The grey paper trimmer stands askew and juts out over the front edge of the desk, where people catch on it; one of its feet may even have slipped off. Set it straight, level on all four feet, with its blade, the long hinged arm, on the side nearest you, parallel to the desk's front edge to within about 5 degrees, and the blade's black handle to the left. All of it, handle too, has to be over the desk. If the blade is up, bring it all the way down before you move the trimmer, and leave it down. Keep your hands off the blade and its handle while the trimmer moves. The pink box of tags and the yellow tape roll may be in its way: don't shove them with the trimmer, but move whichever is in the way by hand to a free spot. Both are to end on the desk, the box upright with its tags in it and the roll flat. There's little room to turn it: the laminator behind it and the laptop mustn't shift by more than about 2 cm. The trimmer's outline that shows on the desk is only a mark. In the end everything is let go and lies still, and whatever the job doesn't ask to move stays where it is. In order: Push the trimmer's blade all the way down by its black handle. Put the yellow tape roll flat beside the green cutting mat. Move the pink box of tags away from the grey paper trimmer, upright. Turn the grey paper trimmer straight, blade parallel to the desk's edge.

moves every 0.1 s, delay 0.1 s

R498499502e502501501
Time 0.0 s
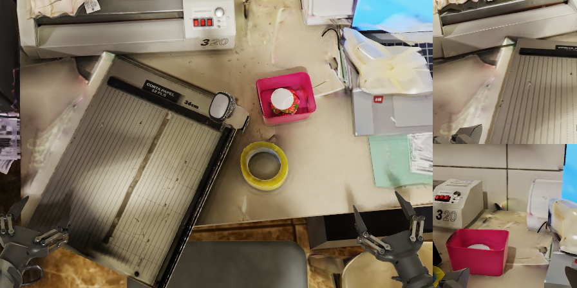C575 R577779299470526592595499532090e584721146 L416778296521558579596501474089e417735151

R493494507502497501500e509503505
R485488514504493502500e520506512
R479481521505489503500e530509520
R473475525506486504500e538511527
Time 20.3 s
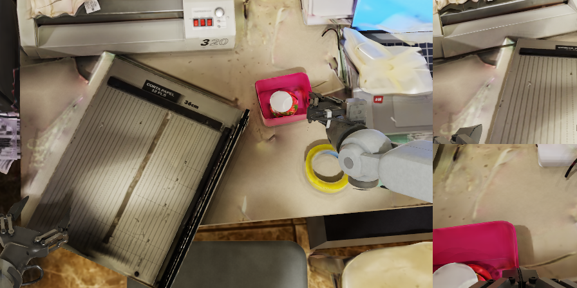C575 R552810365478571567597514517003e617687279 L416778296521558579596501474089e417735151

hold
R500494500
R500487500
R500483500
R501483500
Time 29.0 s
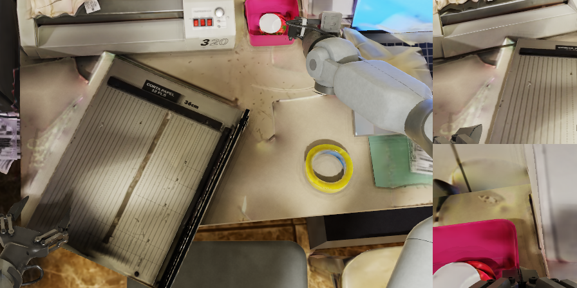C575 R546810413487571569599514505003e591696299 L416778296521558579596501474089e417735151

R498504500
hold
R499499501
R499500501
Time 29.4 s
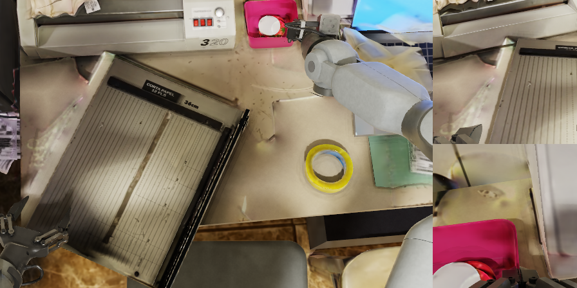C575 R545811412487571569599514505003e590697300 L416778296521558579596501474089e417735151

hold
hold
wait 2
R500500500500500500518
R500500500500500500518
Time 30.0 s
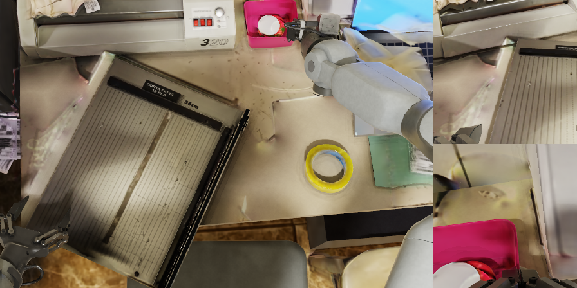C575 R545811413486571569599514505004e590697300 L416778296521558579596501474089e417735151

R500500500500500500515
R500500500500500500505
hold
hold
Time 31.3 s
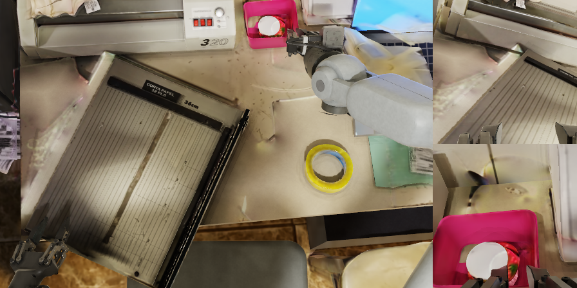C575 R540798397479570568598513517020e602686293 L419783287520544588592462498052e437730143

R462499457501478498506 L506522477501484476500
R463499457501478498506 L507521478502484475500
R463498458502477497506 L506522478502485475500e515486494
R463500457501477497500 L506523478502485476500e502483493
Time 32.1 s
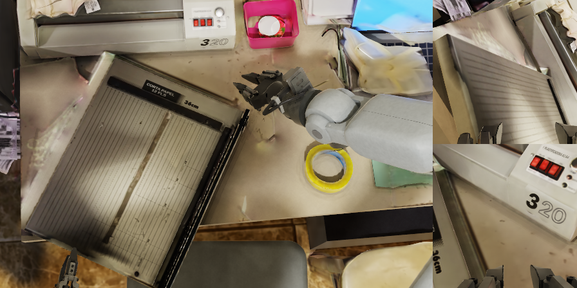C575 R510796367447569549571505571027e603678291 L423797272504528596544414524052e449720138

R464499462501479497505e482488509 L509529478501486477500
R469499467502482497500e481488509 L508525480502487479500
R477499475502486498500 L507519486502490484500e492501500
R484500482501490499500 L505514490500494490500e484499499
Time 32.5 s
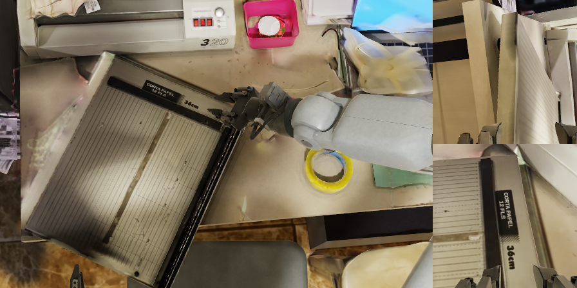C575 R496796353437570533547501588033e597674294 L424806264492525597508404526052e449720138

R493501492500496499500 L504507495500498495500
R498501497 L502503497
hold
hold
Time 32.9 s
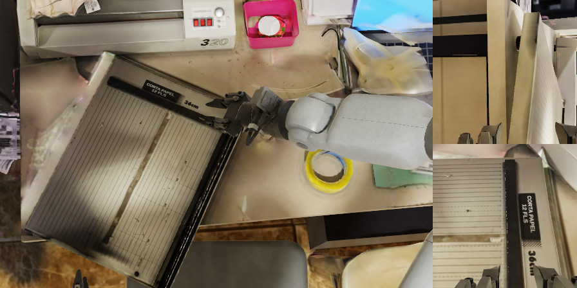C575 R491796348435570528540500592033e594674296 L425810261489526596498403525052e445720138

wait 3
R496507501 L500502506
R491512504 L500505511
R483521507 L499506518e476512505
R477525509 L498508521e468513507
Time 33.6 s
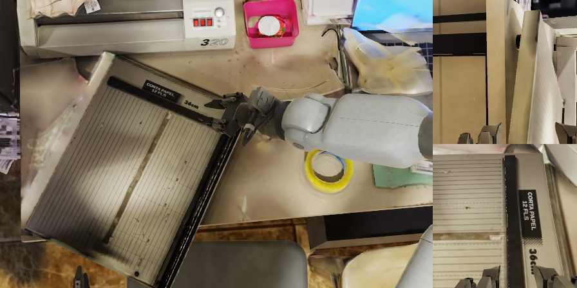C575 R490799349435571528540500592033e592676298 L425811264489525596498403525052e444722139

R478526507 L500507522
R481523505 L500506521
R486517505 L498505518e475511508
R490513503 L498504514e468507508
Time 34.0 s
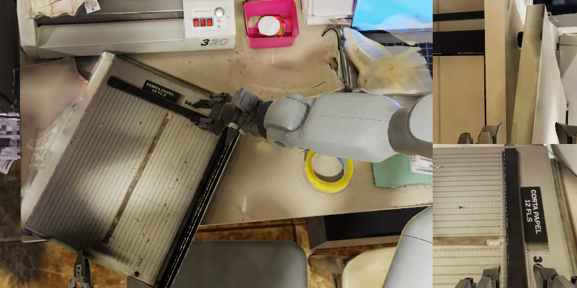C575 R483808352435571528540500592033e584683302 L424813273489525596498403525052e435728142

R494509503 L501504510
R496507502 L501503509
R497503502500500501468 L499502506500500500460e487503504
R497501501500500501468 L499501502500500500460e487500503
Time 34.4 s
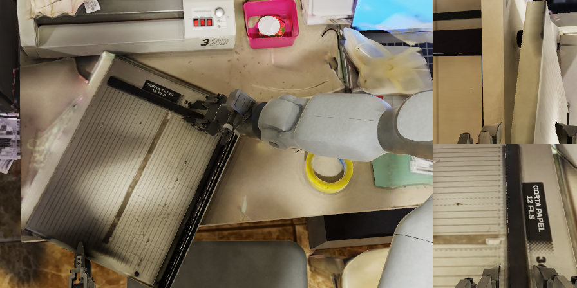C575 R481811353435571528540500592028e582686303 L424814277490525596498403525047e428730144

R499500500500500501478 L501501500499500501460
R498500500500500501484 L501497501500500500471
R498500500500500500484 L501497502501500500471
R498500500500500500484 L501497501501500500471
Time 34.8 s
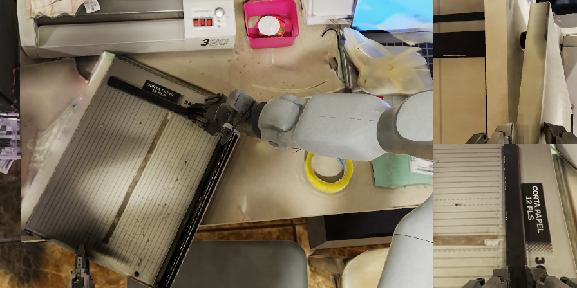C575 R481812353435571528540500592017e582687304 L424815277489526596498404526030e425730145

R498499500499500501490 L501492502499500500490
R499498501497500502490 L501487502498500501490
R499497501496500502490 L501483503498500502490e484486498
R499497502496500502490 L500480505499500502490e480486499
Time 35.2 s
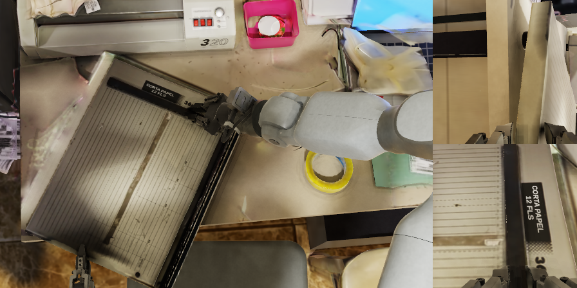C575 R481812353435571526540503592018e582687304 L424814276489530595499405530031e424728144

R499497502 L500484506
R499497502 L501488505
R499498502 L500491505
R499498502 L500491505
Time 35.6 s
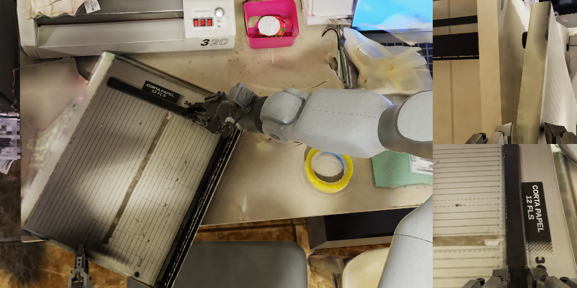C575 R481811353434571524539506592018e582687303 L424812276489532594500405532031e420725144

R499498502 L500491506
R499498502 L500491506
R499498502 L500492505
R499498501 L500493504
R499499501 L501494504
L500495503
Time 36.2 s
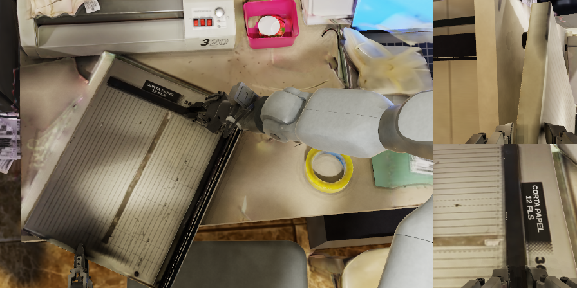C575 R481811353434571524540506592018e582687303 L424811276488532594500405532030e420725144

L500496503
L500497502
L500498502
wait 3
R499499497 L501500502
R499499495500501500490 L502500503500501500490
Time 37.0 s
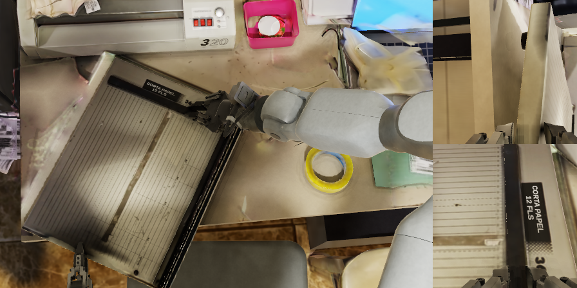C575 R481811354434571524540506591018e582687303 L424810277488531594500405531030e420725144

R502499492500502500490 L501500503500503500490
R505499488500503501490 L500501502499504500490e485498504
R509499484499504501490 L499502502499505500490e482497505
R510499481499505501490 L499502501499506500490
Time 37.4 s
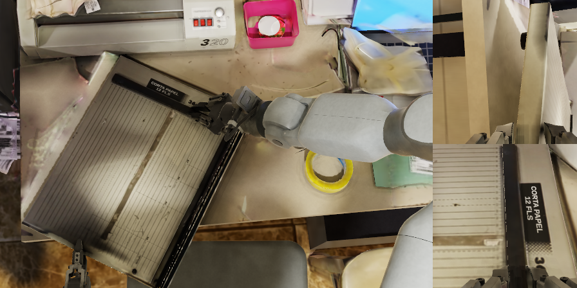C575 R484811353435571529545504589018e585687302 L424810279492530595502405530029e416725145

R510499480498506501490 L498503501499506500490
R510500478498506501490 L497503500499506500490
R510500478498505501490 L497503501499506500490
R510500477498505501490 L497504501499506500490
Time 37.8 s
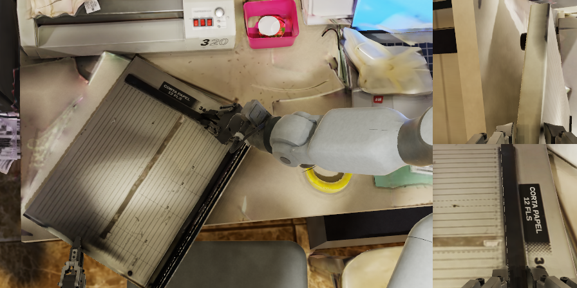C575 R489811349439570536554504584018e590686300 L423809280500530595504405530029e410724147

R510500477498506501490 L496504502499506500490
R510500477498506501490 L496504504499506500490
R510500478499506501490 L496504506499507500490
R509500478499506501490 L496504507500507500490
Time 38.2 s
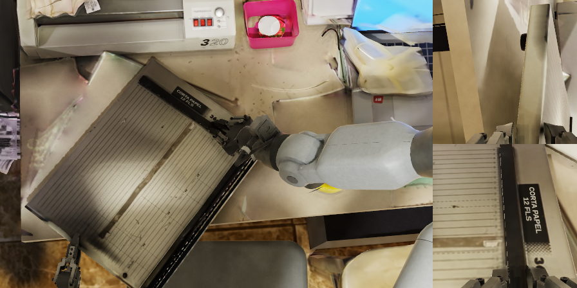C575 R495811344443570542562504578018e595686297 L422809282509530595507405530029e404723150

R509500478498506501490 L495504508500507500490
R509500478498506501490 L496503509499507500490
R509500478498507501490 L496503512499507500490
R509501478498508501490 L495503514499507500490
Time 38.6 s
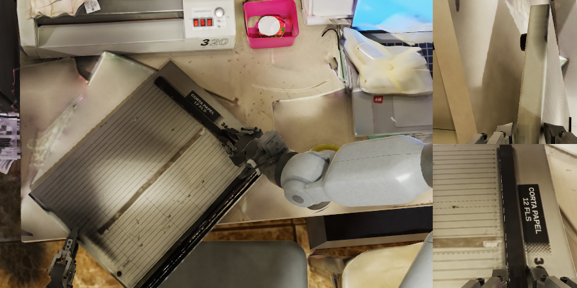C575 R501811340448570548571504570018e599687295 L421809286519530594510405528029e397724155

R509501478498508501490 L495504517499508500490
R509501478498508501490 L496504519499508500490
R509500480499509501490 L496504524499509500490e484512522
R509500481499510501490 L496504528499510500490
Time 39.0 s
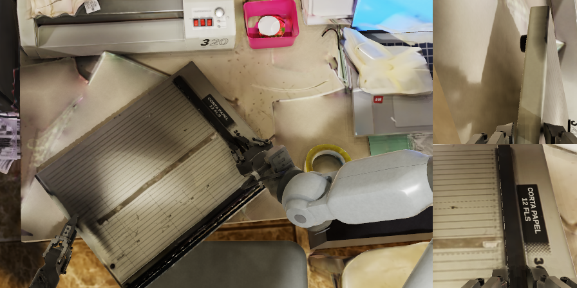C575 R508811336456570556581504559018e601689293 L421809293531529591513405526029e390726163

R507501482498509502490 L496504531499509501490
R505501484498508502490 L496504531499508500490
R503501487498508501490 L498504531499508500490
R502501488498508501490 L498504532499508500490
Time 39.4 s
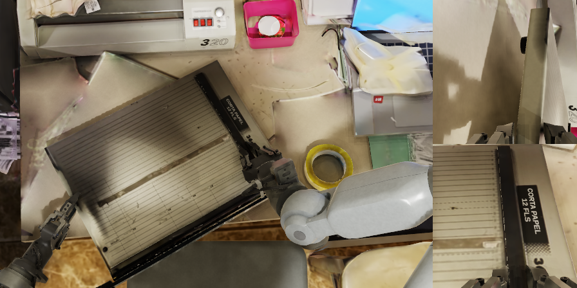C575 R514811333465570563589504545018e603692293 L421809306543529585518405524029e383731174

R500501490498507501490 L499504532498507500490
R499501492499506501490 L499504531498507500490
R497500493499505501490 L499504531499507500490
R496501494499505501490 L500504532499506499490
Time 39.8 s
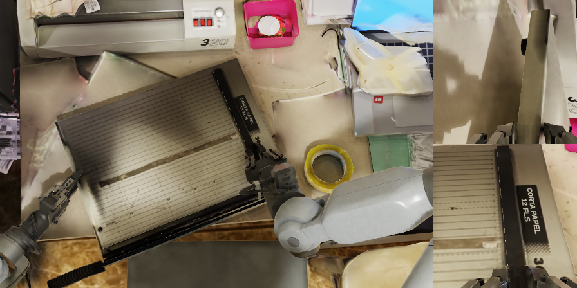C575 R518811333475570567595504532018e602695293 L422809318553530579521405522029e379737187

R495501495499505502490 L500504532499506499490e488506540
R494500495499505502490 L500503532499506500490e487502542
R494500497499505501490 L501502532499506500490
R493500498499505501490e499515499 L501502532499506499490
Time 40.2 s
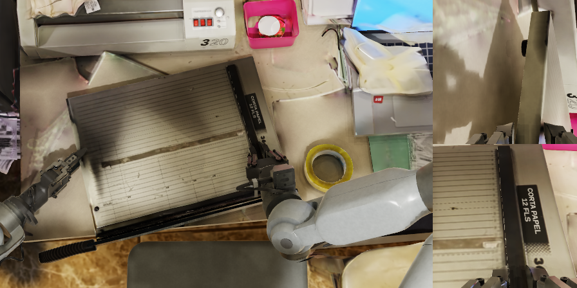C575 R520811334481570569597504522018e601697294 L424810329560530574523405520029e375739200

R492501499499505501490e499517499 L501504533499505498490e500510541
R492501500499505501490 L502506534500505498490e501508544
R491500500500503500490 L502506528500505497490
R490500500500502500490 L501506524499503497490
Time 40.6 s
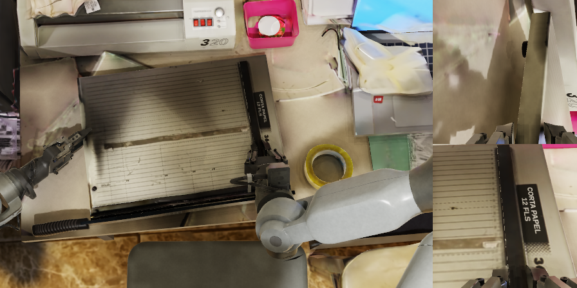C575 R522811336491570570599503510018e599702294 L425811343568530567525405517029e375743217

R489500499e496511500 L499506516499501497490
R489500499500499500490e499512499 L499505512e498497521
R490501497500498499490 L498507506499500497490e497495517
R491502497 L497508504500500496490
